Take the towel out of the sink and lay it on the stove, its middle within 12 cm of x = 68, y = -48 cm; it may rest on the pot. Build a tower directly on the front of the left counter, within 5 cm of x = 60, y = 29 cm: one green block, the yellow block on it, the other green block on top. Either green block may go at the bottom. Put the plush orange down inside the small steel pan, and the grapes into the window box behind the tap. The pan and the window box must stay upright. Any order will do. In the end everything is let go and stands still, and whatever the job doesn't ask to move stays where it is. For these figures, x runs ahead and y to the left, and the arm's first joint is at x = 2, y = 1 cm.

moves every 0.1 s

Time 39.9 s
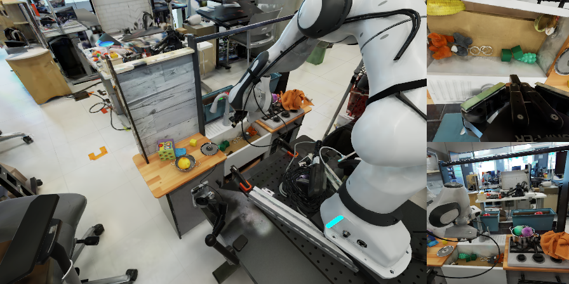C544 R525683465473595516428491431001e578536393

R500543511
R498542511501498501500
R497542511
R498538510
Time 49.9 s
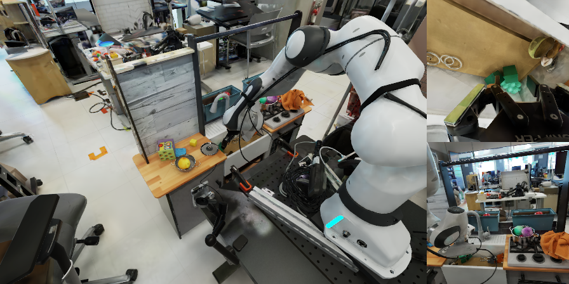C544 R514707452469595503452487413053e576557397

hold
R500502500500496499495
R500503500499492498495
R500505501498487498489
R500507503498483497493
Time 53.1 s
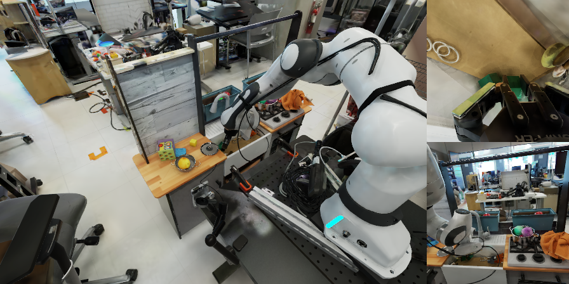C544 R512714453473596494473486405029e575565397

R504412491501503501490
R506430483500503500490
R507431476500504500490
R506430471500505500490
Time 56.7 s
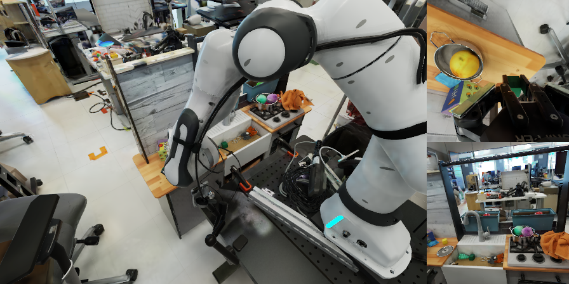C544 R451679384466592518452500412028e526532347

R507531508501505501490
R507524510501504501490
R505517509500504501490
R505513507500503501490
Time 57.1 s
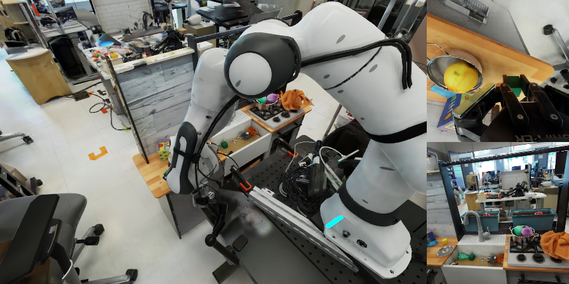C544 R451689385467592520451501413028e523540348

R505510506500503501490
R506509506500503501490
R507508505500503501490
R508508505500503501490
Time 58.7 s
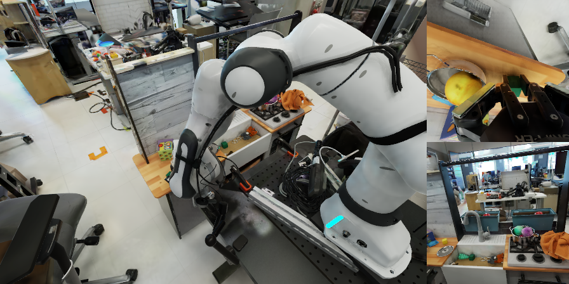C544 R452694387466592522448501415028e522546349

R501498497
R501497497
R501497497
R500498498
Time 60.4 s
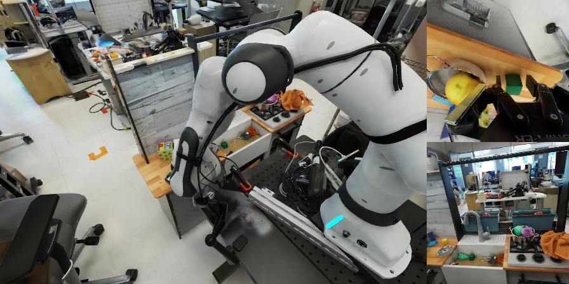C544 R453693386466592521448500415051e522545350

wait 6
R502489498
R504478497
R507462496499502499500
R510449495498506499500
R512445498496513498500
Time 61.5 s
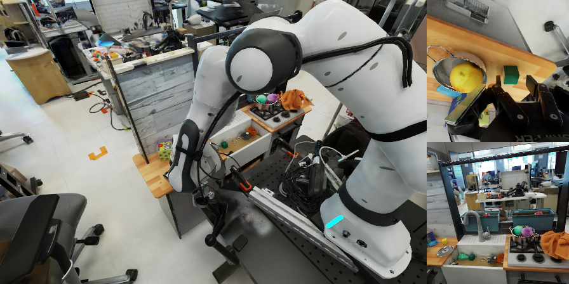C544 R453685386466592520446499416051e524537348

R513446501495520497500
R515456511495525496500
R515466518495527496500
R515477528496528497500
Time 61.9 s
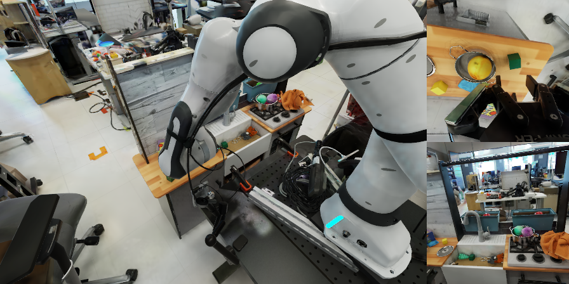C544 R456673390474594521429496430051e526526339

R516486537496528497500
R514492544497528498500
R511495548498528499500
R503498537499521500500
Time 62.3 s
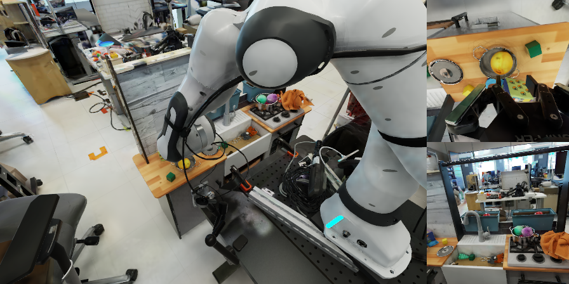C544 R462669400483596522414497449051e526524335

R501501537500520500500
R500504539501521500500
R498504534501518500500
R498504538502519500500
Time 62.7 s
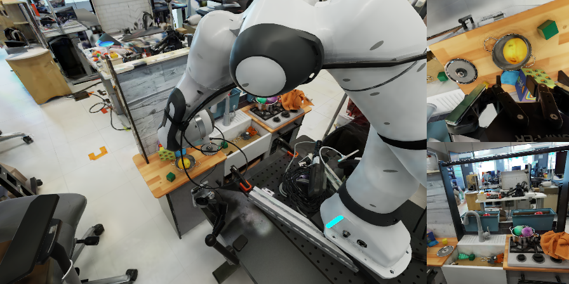C544 R466669412490597523405497469051e524527335

R498504542502521500500
R496503535502517500500
R496503539503519500500
R497503541503521500500
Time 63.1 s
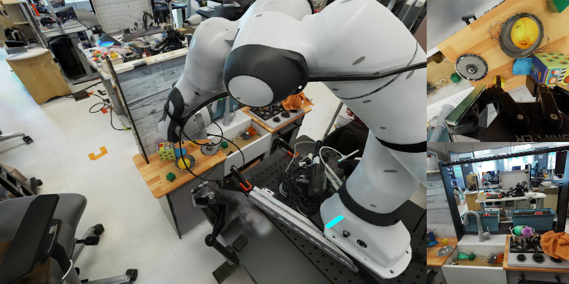C544 R469669423496597523401499488051e522532336

R495503534503517500500
R495505538504518500500
R495507541504521500500
R493516541505523500500
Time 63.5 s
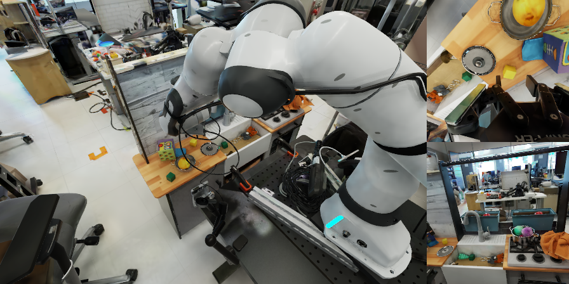C544 R472669431502597524400501506051e521537338

R491523537506522500500
R488526529505518501500
R486528521505512501500
R485525515504507501500
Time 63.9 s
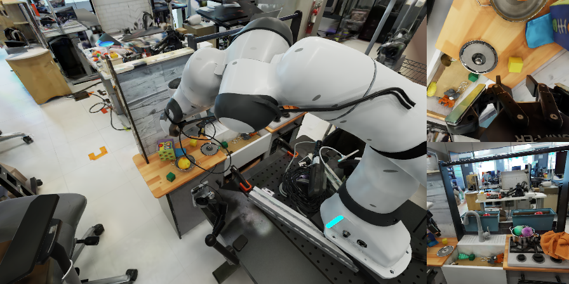C544 R474675440509596526403502526051e518547340

R484521511503504502500
R485517508502502502500
R485514507502502502500
R485512506501501502500
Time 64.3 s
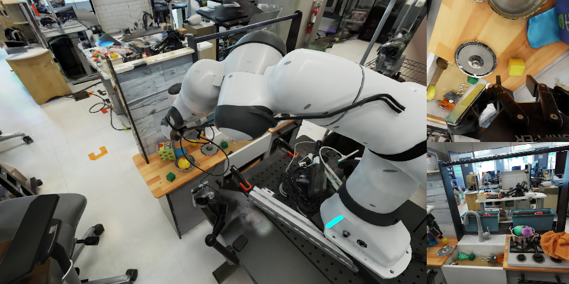C544 R473681442510596527404502529051e518553341

R486512506501501503500
R486512505501501503500
R486511504501501503500
R486509503501501503500
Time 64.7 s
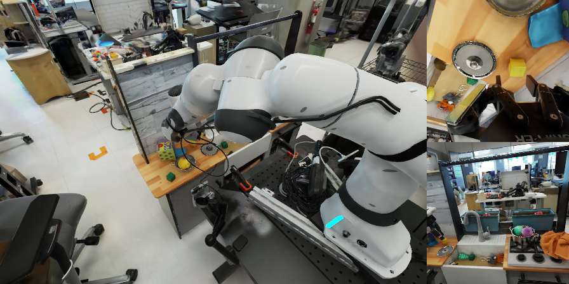C544 R474683443511595528405502530051e518556342

R485507502501501503500
R485505501501500503500
R485504501
R486503501
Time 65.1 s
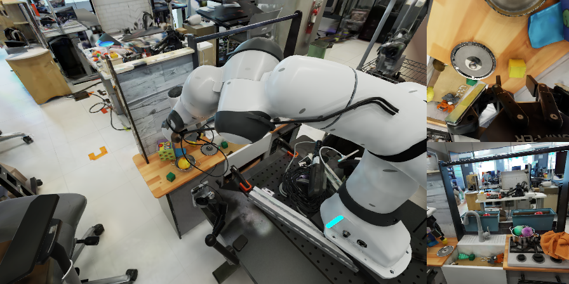C544 R473684443511595528405502530051e518557342

R486503501
R488503501
R492502501
R496502501
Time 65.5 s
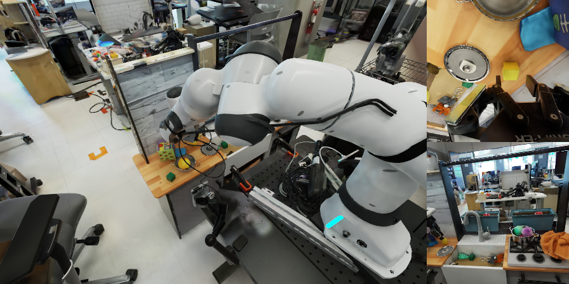C544 R470685443509596528405500530051e517558342

hold
R501499502
R501498502
R501498501
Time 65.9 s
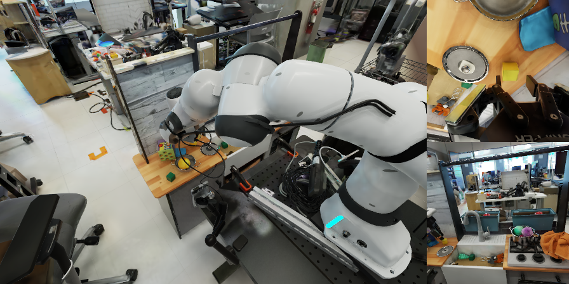C544 R470685443508596528405500530051e517559343

R501498501
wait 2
R501504500501502500500
R502510501503504500500
R502518502503504500500
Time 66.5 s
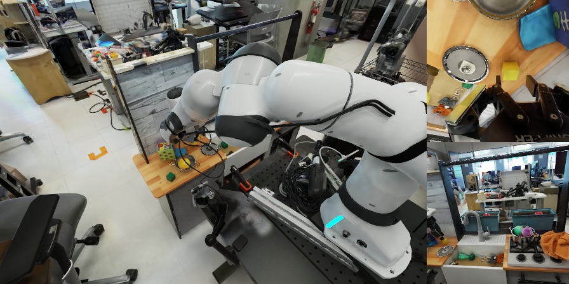C544 R470686443509595528405499532051e517560343

R502524504502502499500
R501526505
R500525506
R499518506
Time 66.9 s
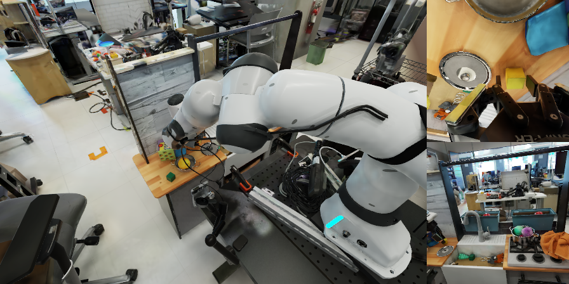C544 R472692444510595529406500534051e518565343

R497511505
R496505504
R496502503
R497501502
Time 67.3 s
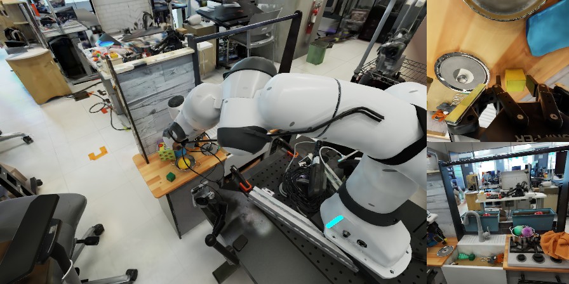C544 R471694444510595530406500534051e518567344

R498502501
R499502501501500500460
R500503500501500500460
R500502500500500500460
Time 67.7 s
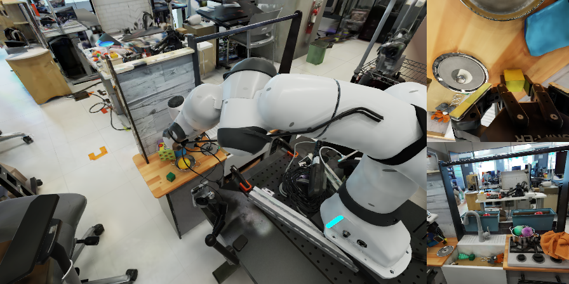C544 R471694445510595530406499534037e518567344

R500501500500500500463
R500501500500500500469
R500501500500500500469
R500501499500500500469
R500500499
R500500499
R500500499
R500500499
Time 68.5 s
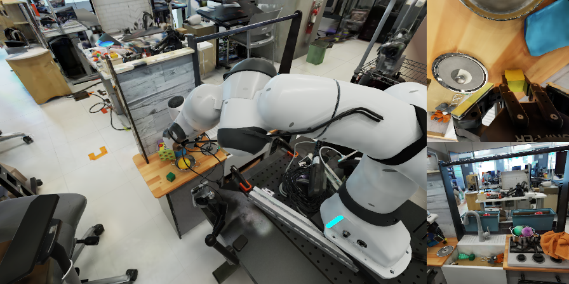C544 R471694445510595530406499534032e518568344

R500489497
R499478495
R499462490499496500490
R500447485498493499490
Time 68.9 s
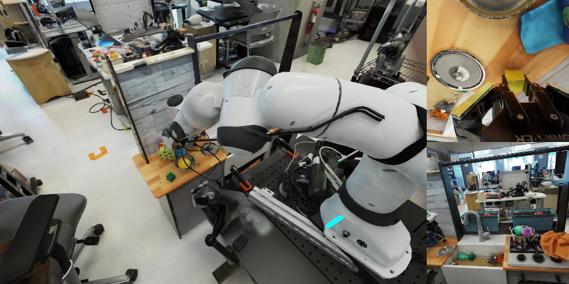C544 R469691445508594532405498532032e518565344

R503440479496486498490
R507439475494480498490
R508448469493476498490
R509459463492474498490
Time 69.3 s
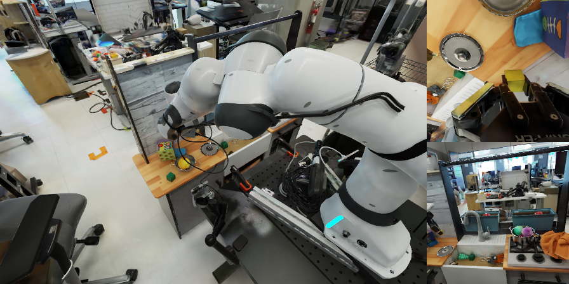C544 R466676443504595531401499514032e518551341

R506470456492473498490
R502477453493473498490
R499483451494472498490
R498486451495472499490
